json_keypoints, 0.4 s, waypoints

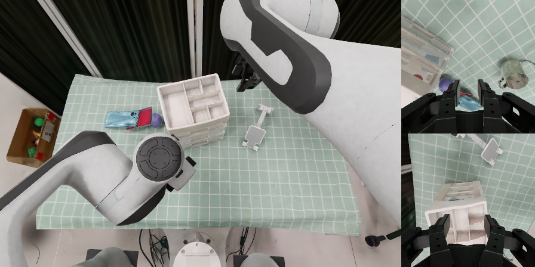R 546 -142 339, -3 18 -98, -98 -20 0, 50. L 348 86 223, 29 19 -94, -77 63 -11, 26. Camera 166 -40 848, 38 0 -93, 3 -100 1
{"right": {"points": [549.7, -164.3, 456.9, 580.0, -135.6, 339.1, 511.6, -149.3, 338.8]}, "left": {"points": [313.1, 62.3, 335.3, 330.5, 100.2, 220.4, 366.0, 70.8, 225.4]}}

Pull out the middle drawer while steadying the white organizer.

{"right": {"points": [632.9, -118.3, 434.7, 656.0, -77.9, 318.7, 589.2, -98.9, 319.2]}, "left": {"points": [308.3, -0.3, 281.5, 345.0, 44.5, 173.8, 371.9, 6.6, 177.3]}}
